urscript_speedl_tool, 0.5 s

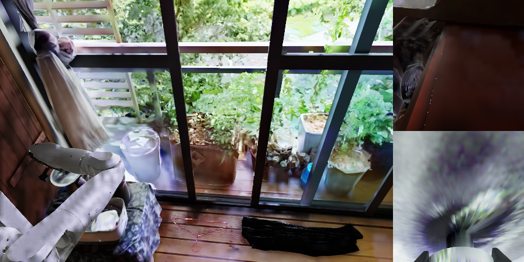R -778 1088 960, 12 94 32, -93 -1 38, 40. L -1001 862 578, -1 100 -2, -100 -1 6, 89. Camera 1707, -4 67 74, 100 7 0

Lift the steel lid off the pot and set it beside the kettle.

speedl(in_tool([0.000, -0.003, 0.003, 0.00, 0.00, 0.00]), a=5) # right
rq_move(255) # right
speedl(in_tool([0.000, 0.000, 0.000, 0.00, 0.00, 0.00]), a=5) # left
rq_move(2) # left
